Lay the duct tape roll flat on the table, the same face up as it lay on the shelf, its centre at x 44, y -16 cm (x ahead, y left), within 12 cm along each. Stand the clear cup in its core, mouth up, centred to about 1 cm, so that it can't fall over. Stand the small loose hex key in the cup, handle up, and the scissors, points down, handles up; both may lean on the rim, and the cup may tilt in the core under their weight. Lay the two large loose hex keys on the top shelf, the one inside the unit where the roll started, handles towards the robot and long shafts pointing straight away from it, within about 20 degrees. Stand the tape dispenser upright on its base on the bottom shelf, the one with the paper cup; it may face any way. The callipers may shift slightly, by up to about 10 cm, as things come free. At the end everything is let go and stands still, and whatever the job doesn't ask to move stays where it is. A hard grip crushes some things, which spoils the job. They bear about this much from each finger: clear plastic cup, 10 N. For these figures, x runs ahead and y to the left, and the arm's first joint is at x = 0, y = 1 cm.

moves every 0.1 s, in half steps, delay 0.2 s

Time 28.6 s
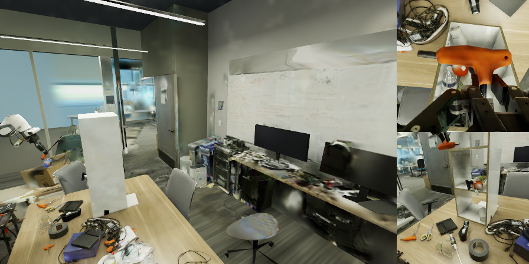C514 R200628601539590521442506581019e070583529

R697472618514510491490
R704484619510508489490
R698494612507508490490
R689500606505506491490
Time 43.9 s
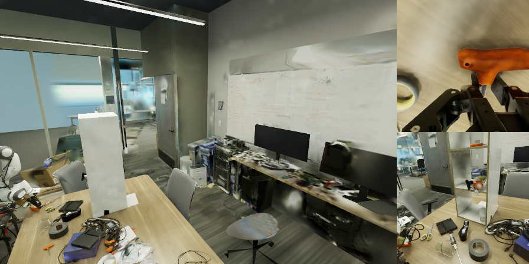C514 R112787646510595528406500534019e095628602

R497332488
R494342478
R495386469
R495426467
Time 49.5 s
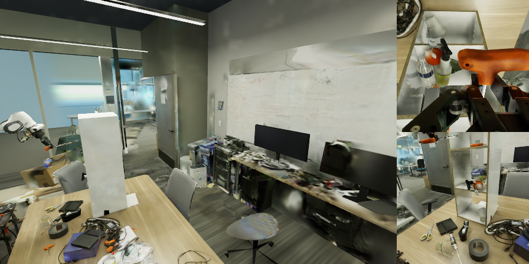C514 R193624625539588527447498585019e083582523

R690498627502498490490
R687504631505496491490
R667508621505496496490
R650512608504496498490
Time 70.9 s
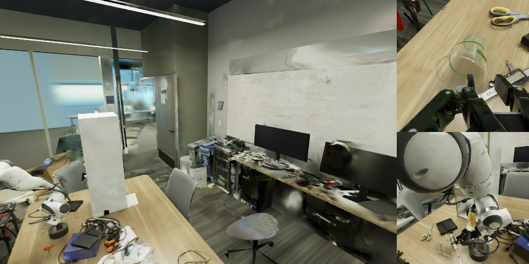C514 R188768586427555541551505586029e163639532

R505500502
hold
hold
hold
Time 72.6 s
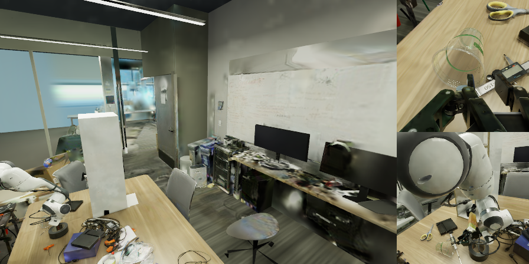C514 R190769586428555541552505585029e163641533

hold
hold
hold
hold
hold
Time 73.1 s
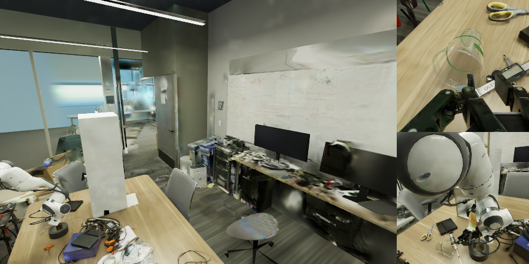C514 R190769586428555541552505585029e163641533

R496508515
R493516532500496500500
R482530537
R476542538
R470548534
R467550529
R468546526
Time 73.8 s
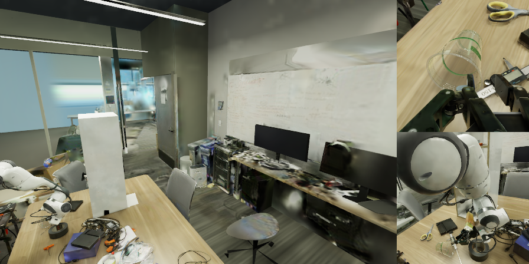C514 R187771590427556540551505586029e163641535

R470540525
R470536525
R471532527
R480524523
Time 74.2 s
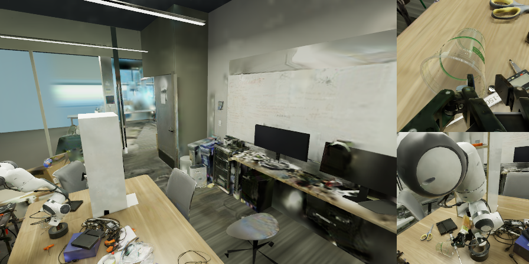C514 R181777593427556539551506586029e163643537

R488518517
R497512512504500500480
R501510511504500500480
R502510510504500500483
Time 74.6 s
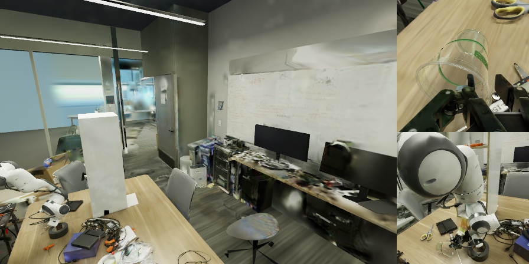C514 R179779594427556539551507586027e163644538

R502510510504500500493
R502508508
R503508507
R505506506
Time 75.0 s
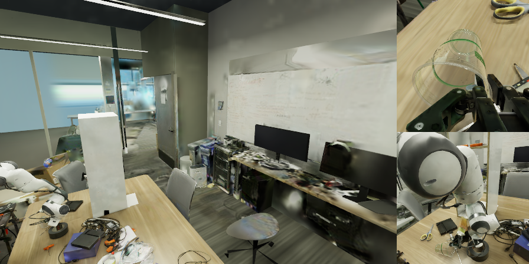C514 R178780595427556539551506586009e163644538

R506502504
R507500501
R504498500
R502496499
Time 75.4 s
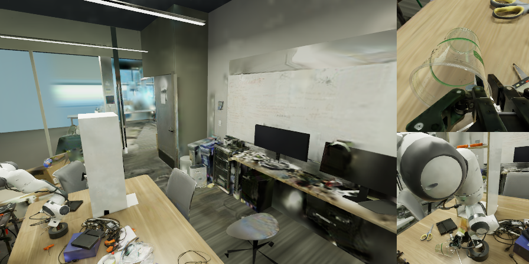C514 R178781596427556540551505586010e164645538

R494476505497502504500
R485454511493502508500
R476436520488506512500
R467422524481508516500
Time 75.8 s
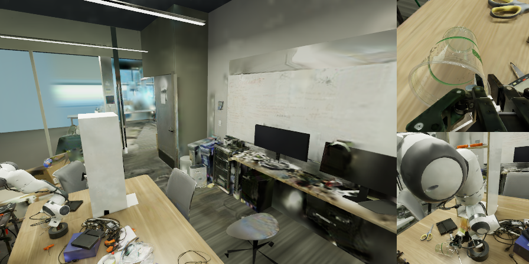C514 R179780597428556541552505586010e164645538

R455420528475510512500
R446426530469510510500
R445440528463508497500
R447456525459506484500
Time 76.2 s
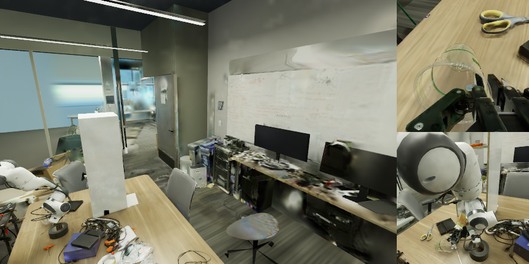C514 R177773602426553542555511583010e162641539

R451468518458504476500
R452472511456502472500
R456476505457502469500
R461482496456502468500
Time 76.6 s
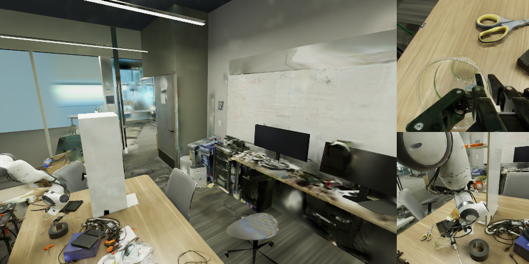C514 R172769608431563536558519579010e157631545

R464486490456502468500
R467490487455500466500
R470492488455498466500
R473494489455498466500
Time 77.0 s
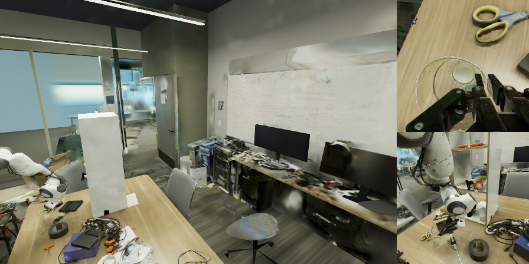C514 R168768613441576525562524574010e150621554

R473496490457498465500
R478496490459500464500
R480496490462500465500
R484496490465500468500
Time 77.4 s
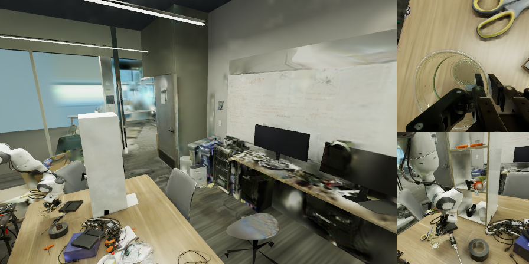C514 R164770615453588510566528570010e142616563

R491490485474500477500
R496486482483500483500
R503484479490500489500
R508482474491500491500
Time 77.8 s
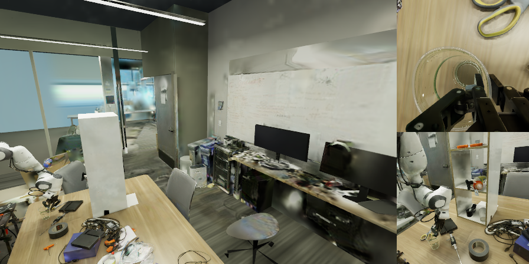C514 R161772617463593497569529566010e135615571

R506482475492500493500
R501482479492500493500
R499482487495500494500
R495486494
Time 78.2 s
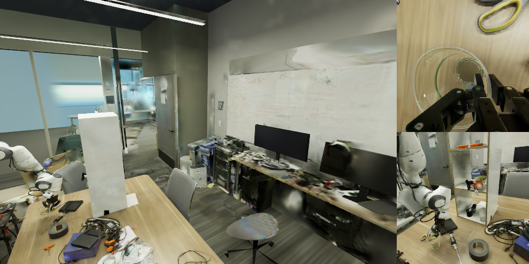C514 R162772615465594495570529565010e134614571

R496492497
hold
R502504499
R504506498
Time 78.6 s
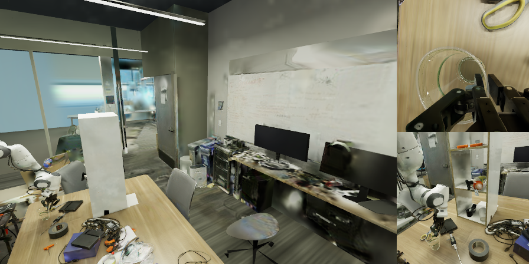C514 R162769614468594493570529565010e132612571

R503506501
R501506502
R502506504
R502506504
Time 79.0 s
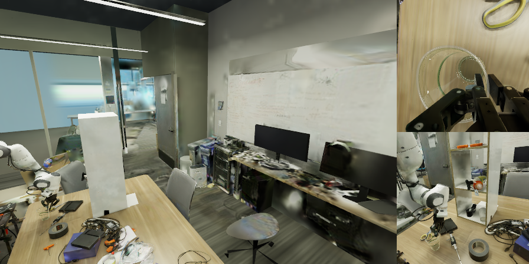C514 R162769614468594493571529565010e131611571

R502506504
R502506504
R502506504
R502504504
R502504504
R503502505
R502500504
hold
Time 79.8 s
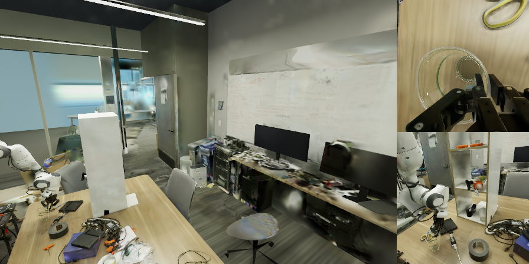C514 R162770614468594493571529565010e132612571

hold
hold
R498500501501500502515
R498500501501500502515
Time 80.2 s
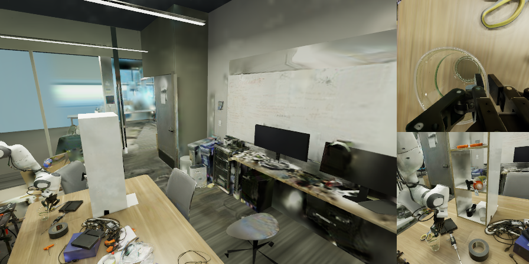C514 R162770614468594493571529565010e132612571

R498500501501500502512
hold
hold
hold
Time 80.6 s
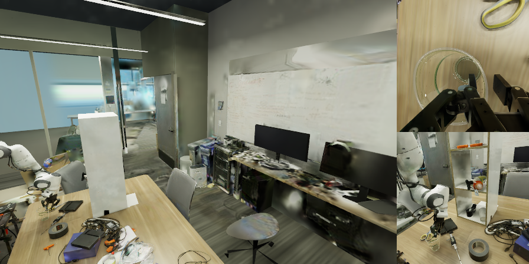C514 R162770614468594493571529565024e132612571

hold
hold
hold
hold
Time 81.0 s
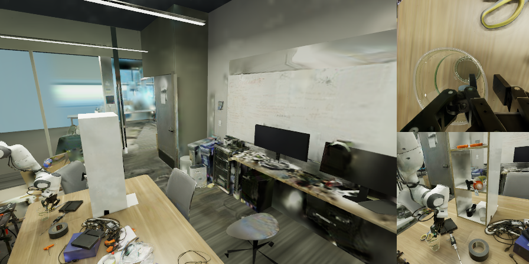C514 R162770614468594494571529565024e132612571

hold
R502478499
R504456500
R501442497502500495500
R498434492501500488500
R484444479502500477512
R469460466504500467512
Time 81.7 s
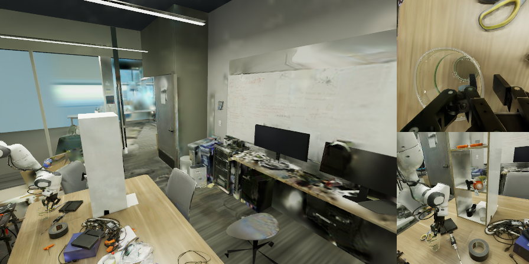C514 R163767615468595494571528565024e131610570

R458474458505500460510
R454480453504502456500
R456480454504504456500
R463476458505504460500
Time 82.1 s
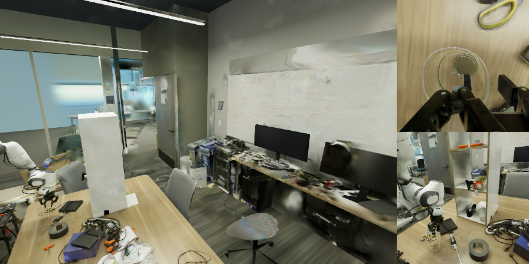C514 R161764614480598498572516567036e126605568

R472474469504504471500
R483474477502504481500
R493474486501504488500
R499476489503506492500
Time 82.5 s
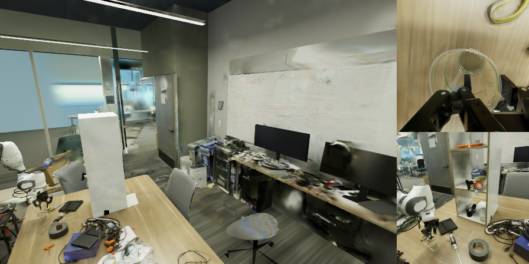C514 R156764609496600499574503568036e119601570

R500478491503506492500
R498482492501504493500
R497484493
R494488496
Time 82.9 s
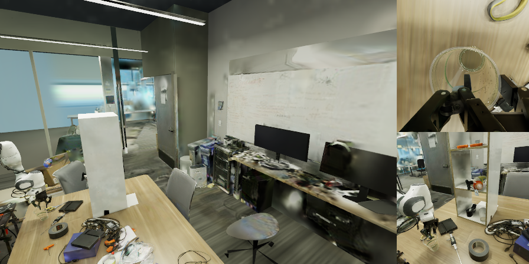C514 R156763608499600500574501567036e117600570

R496492500
hold
hold
R503504501
